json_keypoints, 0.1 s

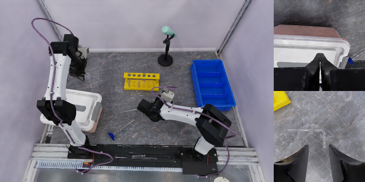R 257 -121 77, 73 -37 -58, -49 -87 -7, 38. L 335 311 247, 24 -1 -97, -7 -100 0, 0. Camera -154 -13 967, 50 4 -87, 3 -100 -4
{"right": {"points": [170.2, -77.1, 146.3, 271.6, -96.4, 78.8, 243.4, -146.4, 75.0]}, "left": {"points": [305.5, 313.2, 363.7, 333.8, 301.4, 247.2, 335.3, 321.4, 247.3]}}

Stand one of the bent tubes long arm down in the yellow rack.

{"right": {"points": [170.3, -80.2, 126.9, 270.6, -105.6, 59.4, 241.1, -155.7, 59.6]}, "left": {"points": [305.3, 313.1, 363.7, 333.7, 301.3, 247.3, 335.2, 321.3, 247.4]}}
